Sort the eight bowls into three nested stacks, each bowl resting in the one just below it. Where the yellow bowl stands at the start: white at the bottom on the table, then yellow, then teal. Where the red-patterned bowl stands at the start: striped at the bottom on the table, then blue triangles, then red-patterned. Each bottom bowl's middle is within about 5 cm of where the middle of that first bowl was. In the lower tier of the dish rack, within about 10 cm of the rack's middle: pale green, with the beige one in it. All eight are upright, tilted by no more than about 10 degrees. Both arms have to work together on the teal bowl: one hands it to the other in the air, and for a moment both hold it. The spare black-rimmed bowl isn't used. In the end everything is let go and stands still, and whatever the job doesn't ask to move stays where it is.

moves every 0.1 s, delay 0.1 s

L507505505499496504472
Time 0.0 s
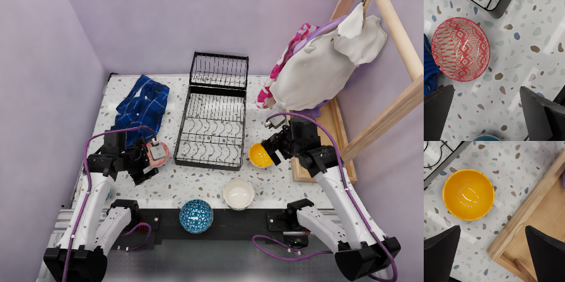C560 R562689355476569568577472557087 L441704341545579543543523413087

L515511511498492507472
L524517519496484513460
L525521528496475516475
L520518533498471516481
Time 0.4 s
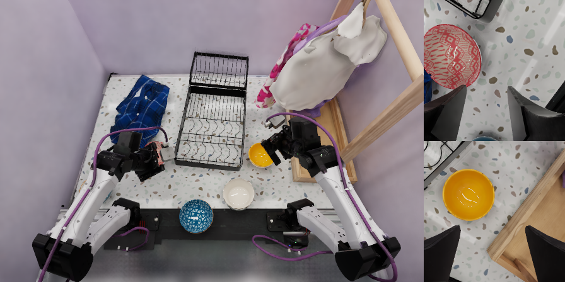C560 R562689355476569568577472557087 L447709341537585537540521411047

L516511536503470513500
L509496534508476506500
L507484529512483500500
L505483522511489497500
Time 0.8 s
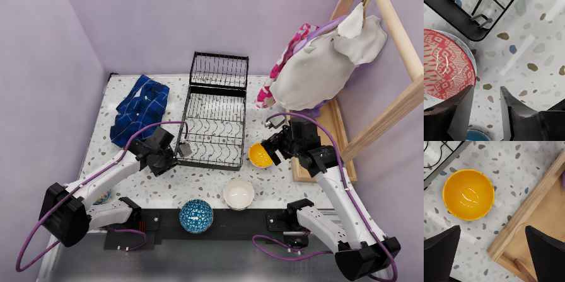C560 R562689355476569568577472557087 L451717345514593534552522418035

L505486516509493496500
L506487514507496496500
L507487513507497496500
L506488512506498497500
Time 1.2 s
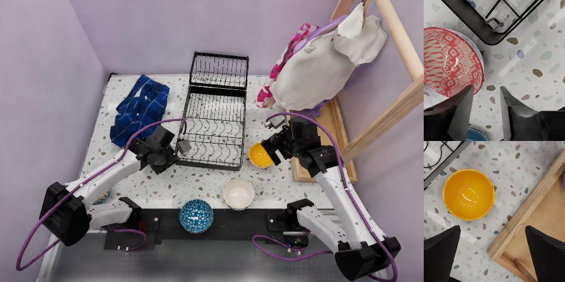C560 R562689355476569568577472557087 L450716347512592538557525422035

L505490509505499498500
L502495504503500499500
L501498501
hold
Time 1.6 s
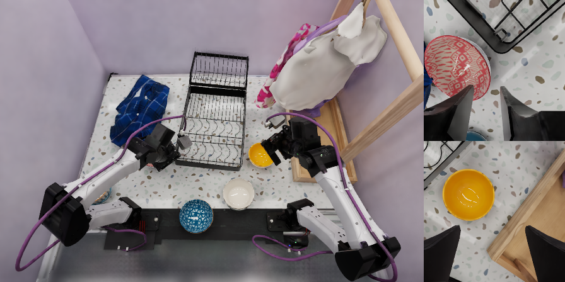C560 R562689355476569568577472557087 L452713350514589543559527424035

hold
L499502498
L499502499
L499502499
L499502499
L499502499
L499501499
L499502499
L498513501499500499500
L497525503498500498500
L496531503
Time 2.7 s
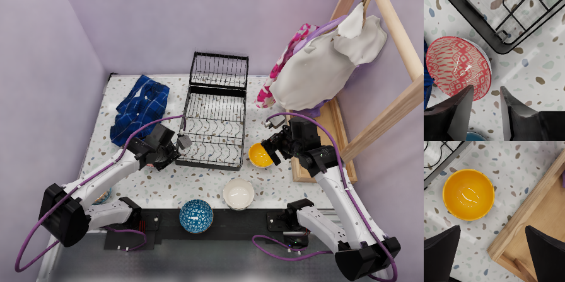C560 R562689355476569568577472557087 L452713350514589544559528424035

L496532503
L499523503
L501516503
L501510502
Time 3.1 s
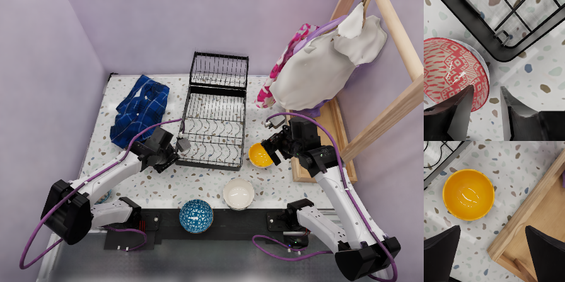C560 R562689355476569568577472557087 L450720351514589543560527425035

L500509500
L499509498
L499509497497501500500
L498509496497501500500
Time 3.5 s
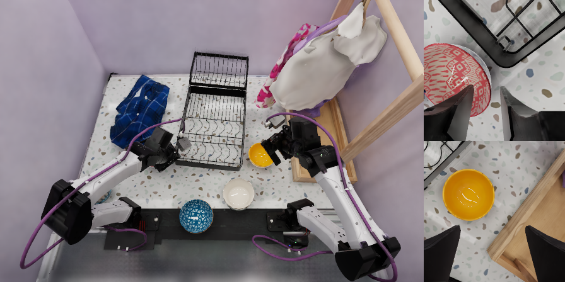C560 R562689355476569568577472557087 L451720352515588545560528425035

L498509496497501500500
L498508496
L499505497
L500502499
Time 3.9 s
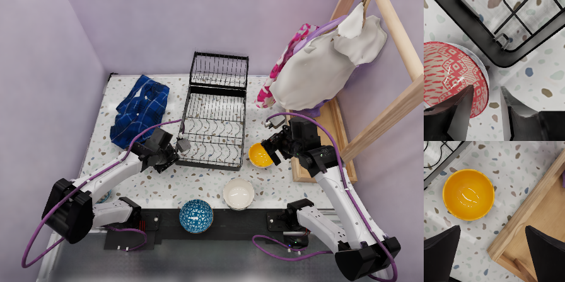C560 R562689355476569568577472557087 L451722352516589543560526424035

hold
hold
hold
hold
L500500499500500501465
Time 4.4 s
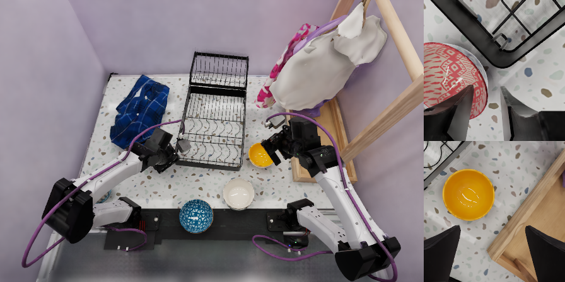C560 R562689355476569568577472557087 L451723352516589542559525424035

L500500500500500500465
L500500500500500500477
hold
hold
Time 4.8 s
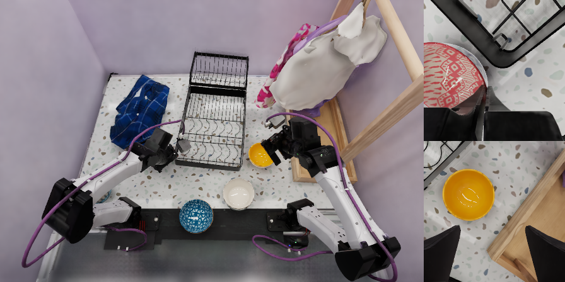C560 R562689355476569568577472557087 L451723352516589542559526424003

hold
L500498500
L500496500
L500485496
L500475493
L499470479500492501497
L499467468501484501497
L502471459503472501497
L501477455503462501497
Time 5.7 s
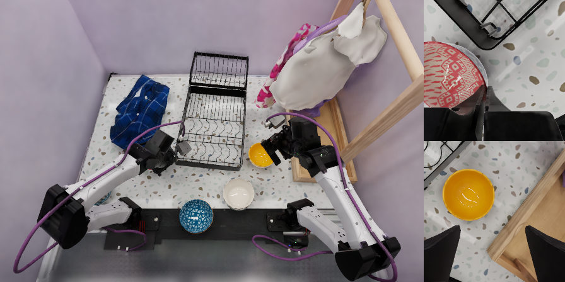C560 R562689355476569568577472557087 L452718344515590541561524425003

L506483459502454503497
L512485465503448503497
L521487474505446503497
L527490480507446503497
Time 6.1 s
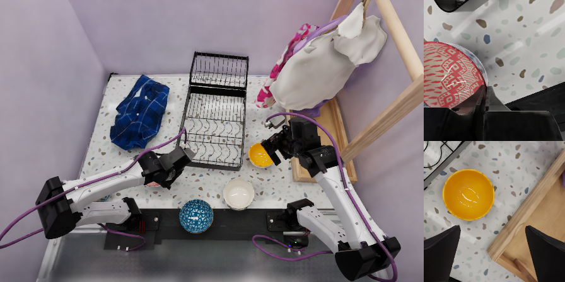C560 R562689355476569568577472557087 L458716330499592540580524445003

L521497487508453503497
L513504493508460502497
L500507499508473502497
L493506502507482503497
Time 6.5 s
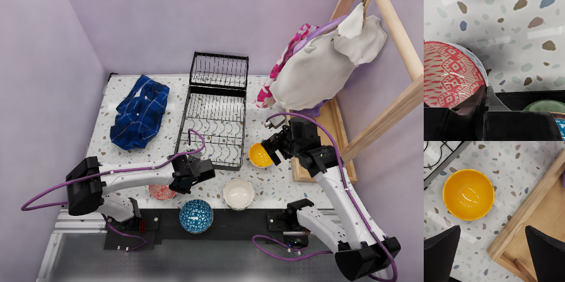C560 R562689355476569568577472557087 L469719323483592537595525480003

L491504504507491503497
L490507505506495504497
L489507505505497505497
L491505505505498505497
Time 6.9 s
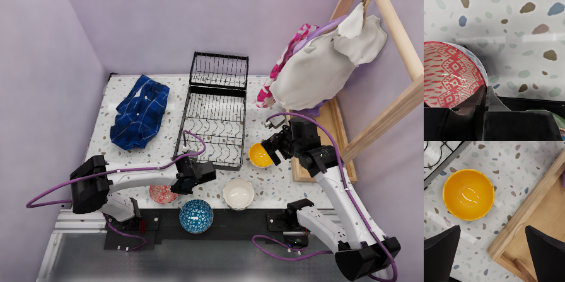C560 R562689355476569568577472557087 L469722323480591536596525490003

L491503505505498505497
L491502504504498505497
L491502504504498505497
L492502503504498504497
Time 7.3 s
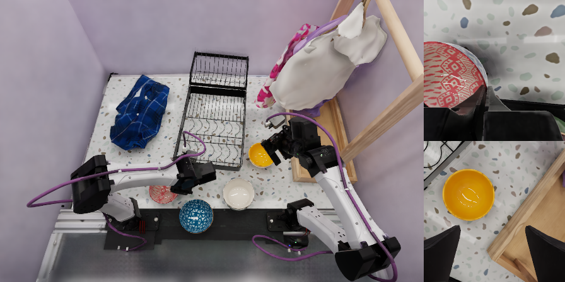C560 R562689355476570568577472557087 L468723323480591537596525491003

L492502503503499504497
L492502503503498504497
L492501503503499504497
L494501501502499503497
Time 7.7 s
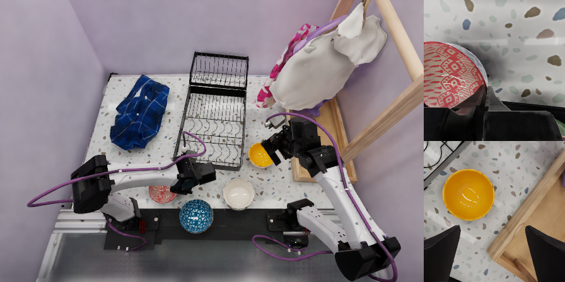C560 R562689355476570568577472557087 L468723324478590539596527492003

L494501500501499503497
L495501499
L495500499
L496500499
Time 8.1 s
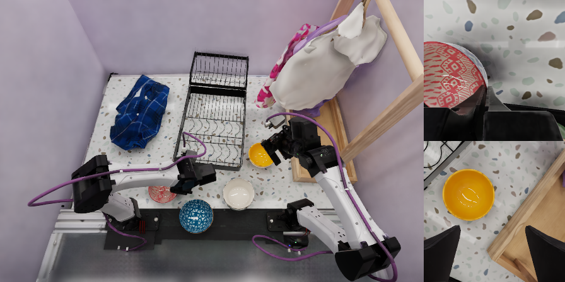C560 R562689355476570568577472557087 L467723324478589540596528493003

L496500499
L496500499
L497500499
L497500499
L497500499
L497501499
L498500499
L498501499
L497501499
L497500499
L497500499
L497500499
R493510498497497499485 L498500499499501501519
R485519495493493497485 L498500499499500501519
R475534492486487493467 L498499499499500501525
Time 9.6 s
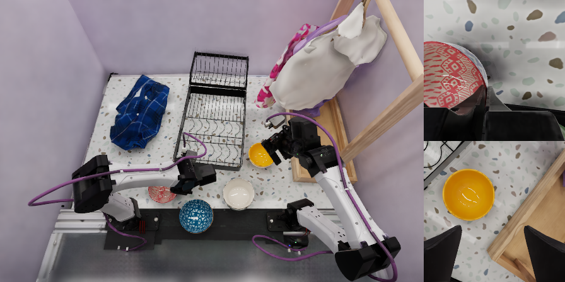C560 R562689355475570567577472558078 L467723324477589540596529493012

R467542489482482491477 L502495500500501499510
R466549488480480487468 L503483501500500499507
R467550486480479486482 L503472501
R473542487485482487487 L490465502500499498500
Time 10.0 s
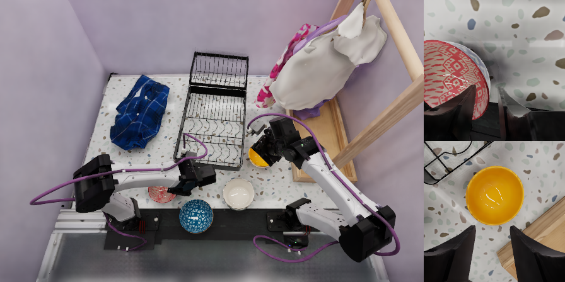C560 R551703352472584547563479575042 L466723324474588539595531492030

R478531490490486490500 L478462503501497496500
R487516495496491494500 L449468503500494494500
R493506500500495497500 L429475503500492494500
R498500503502498499500 L412486500498491496500
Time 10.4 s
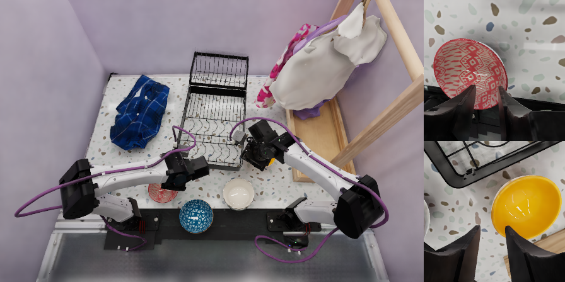C560 R545713349475592531549485586035 L459715326477589540597525500030

R499498503 L411491498497493497500
R498498502 L415494498496495496500
R498499502 L419496498496498495500
R498499502 L426497500496502495505
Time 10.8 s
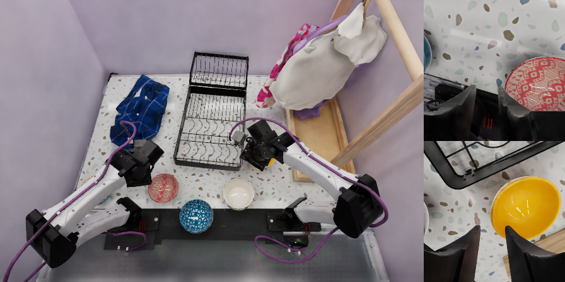C560 R545713349476592531549484586035 L428712326472590535595520525030

R499499501 L433497506498508494505
L449497514501515494500
L459496520505519495500
L478493525508522497500
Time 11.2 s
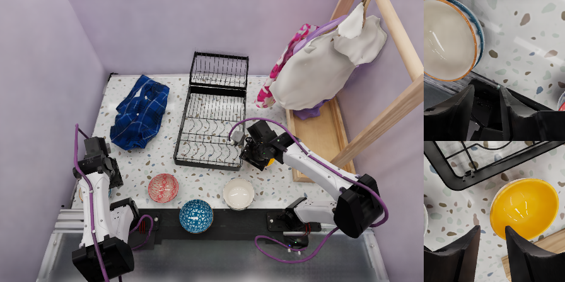C560 R544713349476592532548483586035 L406713320472594521590517540034

L490490527510520499500
L496488526511516501500
L497486523511512502500
L497486522511509502500
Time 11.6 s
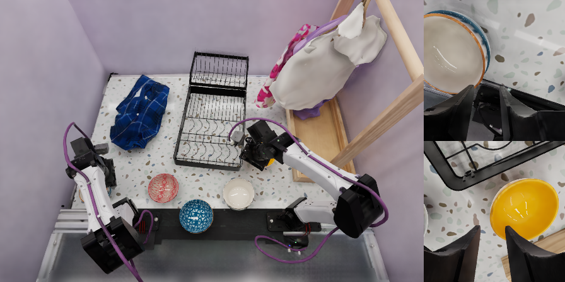C560 R544713349476592532548483586035 L403714321479595522595514529034

L497486521511507502500
L497487519510505502500
L498491513507503502500
L499495507504501501500
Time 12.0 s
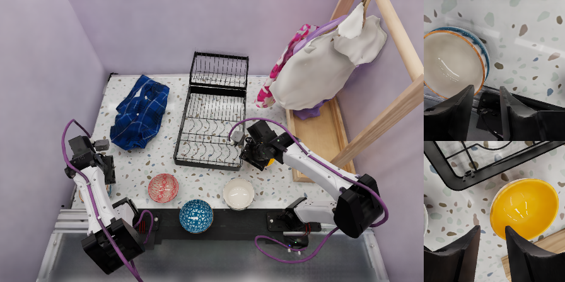C560 R544713349476592532548483586035 L402712326479593530596513524034

hold
hold
hold
hold
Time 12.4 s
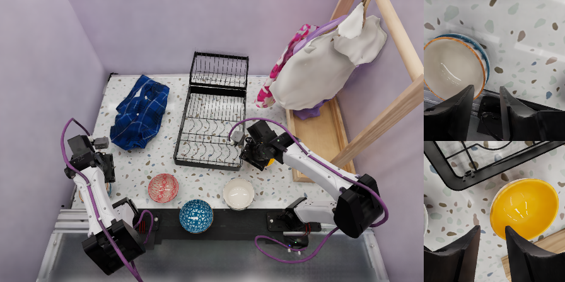C560 R544713349476592532548483586035 L402711327479592533596513524034

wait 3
L496513498495500493500
L491525497490500486500
L492531498491500487500
L495533499494502490500
L500522502500504496500
L503515500502503499500
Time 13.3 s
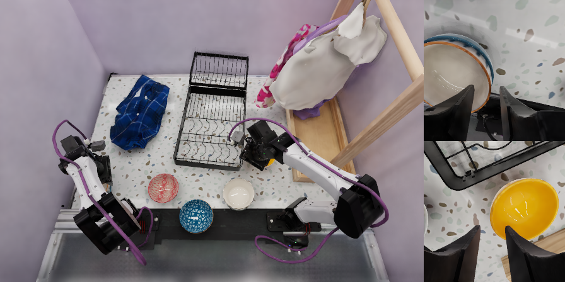C560 R544713349476592532548483586035 L399718327489597524597505526034

L504512498
L505510496
L506509495499501498500
L506509494498501497500
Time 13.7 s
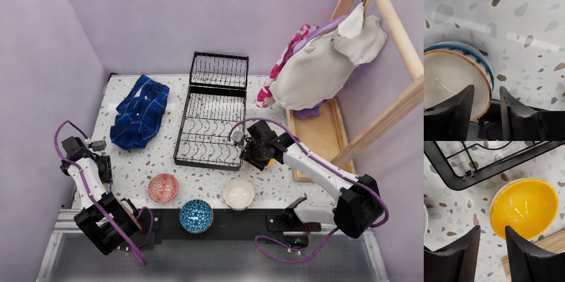C560 R544713349476592532548483586035 L398719328488596526597505524034

L507510494498501497500
L506508494498501497500
L504505496
L502502498
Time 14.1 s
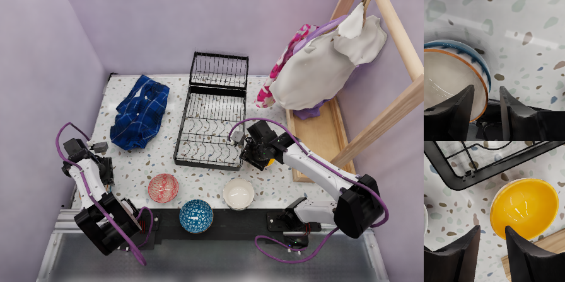C560 R544713349476592532548483586035 L400721327490596525597504523034

L501501499
hold
hold
hold
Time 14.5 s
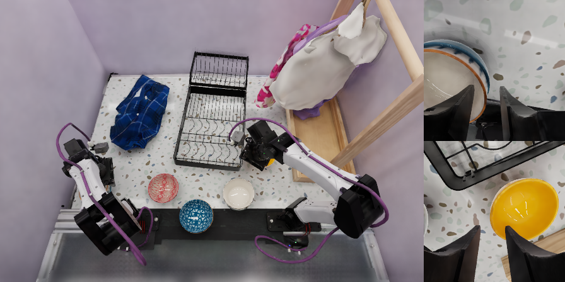C560 R544713349476592532548483586035 L400722327491596525597503523034

L500500499500500500465
L500500499500500500465
L500500500500500500477
hold
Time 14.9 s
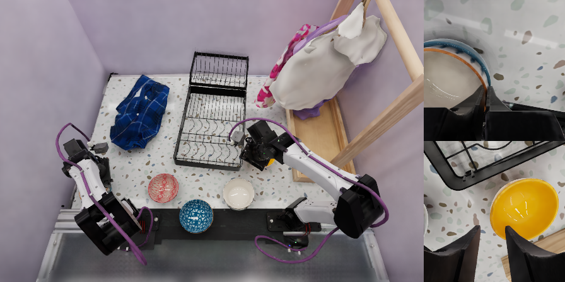C560 R544713349476592532548483586035 L400722326491596525597503523005

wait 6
L500498500
L500495500
L500481500
L500467500500501500496
L506453503500506501496
L511447506501511502496
L531452511501520503496
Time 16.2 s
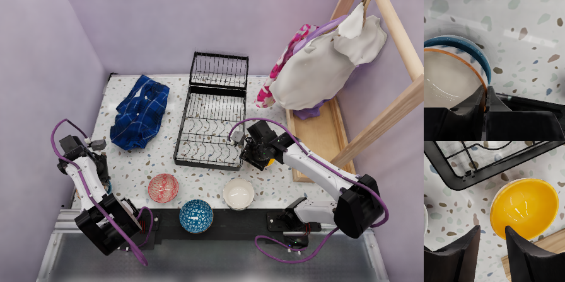C560 R544713349476592532548483586035 L400714327491596526598503522005

L548458514500526503496
L564467518500531503496
L568472520501530503496
L567476522502529504496
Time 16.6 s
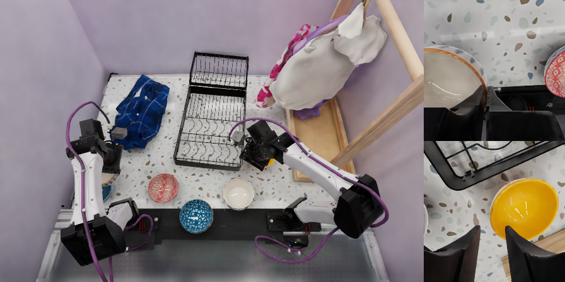C560 R544713349476592532548483586035 L417703334501595530599504486005

L564477525504528504496
L561482529505527505496
L560485533507527504496
L549496533509522503496
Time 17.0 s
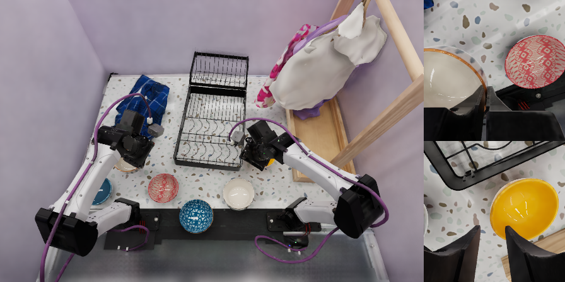C560 R544713349476592532548483586035 L439699339511596527585505447005

L540504533510518501496
L525524528511518500496
L516542523511521500496
L510553517509522500496
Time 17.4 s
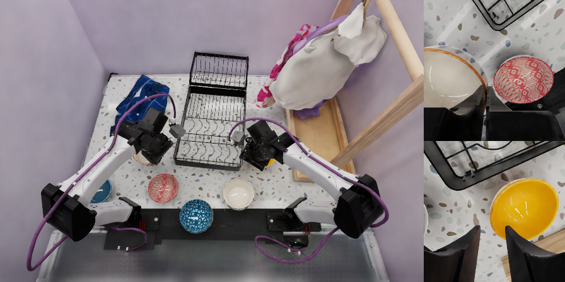C560 R544713349476592532548483586035 L451704345516595527572508431005

L510550517509521499496
R500512502 L512531522511516497496
R501523504501500501500 L512521524511510497496
R501529505 L510513521509506497496
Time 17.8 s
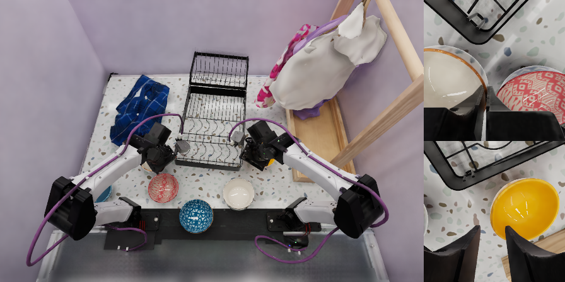C560 R545714349476592532548483586035 L451721344519595524558509419005

R499526508 L508510518508503498496
R496515512503499502500 L506509514506502498496
R496509513503500502500 L505507512505501499496
R497505510502500502500 L504504512505501499496
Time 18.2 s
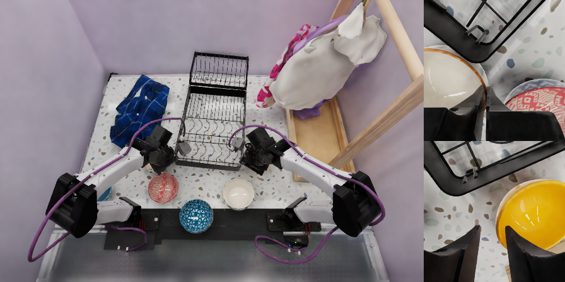C560 R545721348476592531548483586035 L452725346522594527556511418005

R498503508 L504501511504501499496
R499503506 L503501509503501500496
R499503505 L502501507
R499504504 L502500507
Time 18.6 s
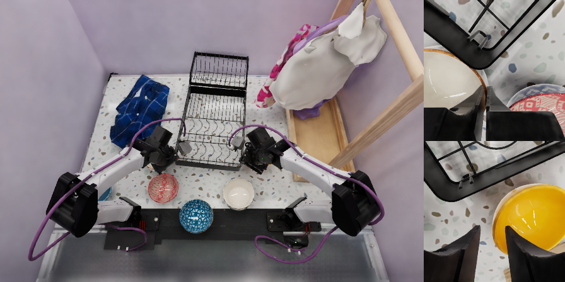C560 R545722350475591533548482586035 L453725347523593529556512418005

R499503503 L502500506
R499501502 L501500505
L501500504
L500500503
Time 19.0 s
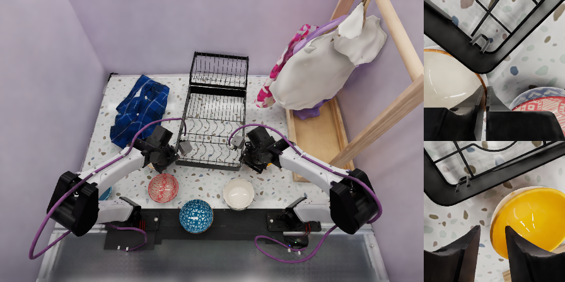C560 R545722351475591533548482586035 L453726348523593530555513418005

hold
hold
hold
hold
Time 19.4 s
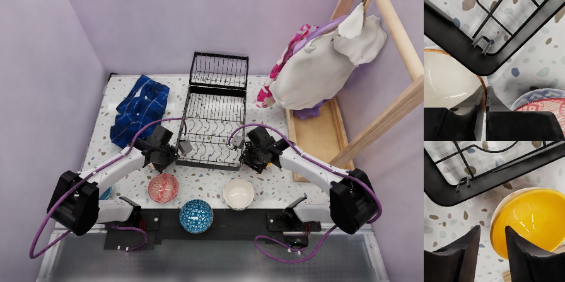C560 R545722351475591533548482586035 L453726349523593530555513418005

hold
R500500499500500500465 L499499500500500500518
R501500499500500500465 L500499499500500500518
R501500499500500500477 L500498499500500500524
R500501498 L501496499500500500510
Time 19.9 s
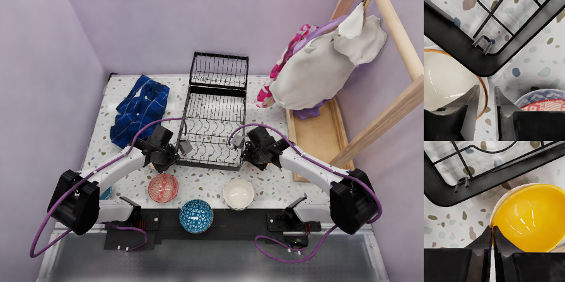C560 R545722351475591533548482586004 L453726349522593530555513418022

R500501498 L501483498500499499507
R500501498 L501471497
R500499498 L505461489498496498500
R500497498 L508457480496493496500
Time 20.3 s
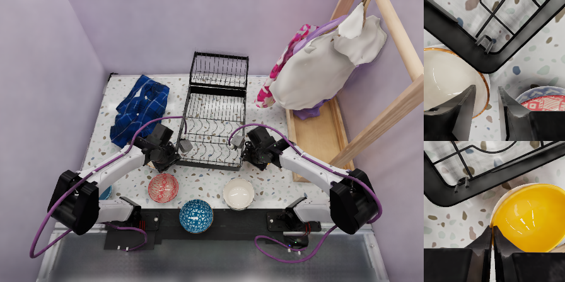C560 R545722351475591533548482586004 L454723350522593530555514418030

R501486493 L514462457490485493500
R503476488 L517470439485478490500
R508470466499505500497 L521479423480472487500
R512466451501512500497 L523484417479467484500
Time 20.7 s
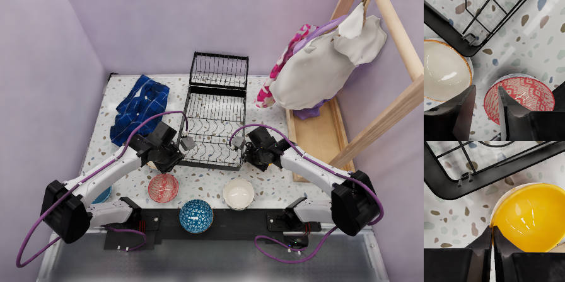C560 R546721348475592531548483586004 L460712341527592528561506421030

R515472436502519500497 L522487419479465483505
R523485426501526498497 L521492421479465484505
R528506438498527495497 L514498434482469489500
R529518456498526494497 L510501448485472492500
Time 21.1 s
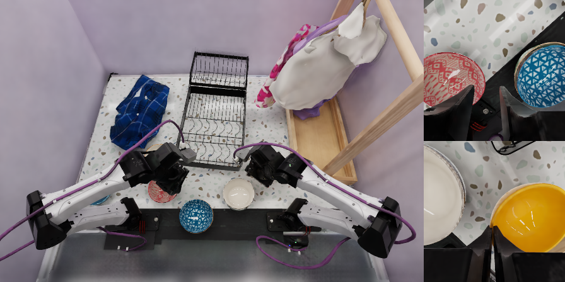C560 R546713329473590534553485583004 L470706317539590521574483435034

R523519482500522494497 L502503472490477497500
R515516497503517496497 L496505488493481499500
R507511505505511498497 L493505499496486501500
R502508508506507500497 L492505500497490501500
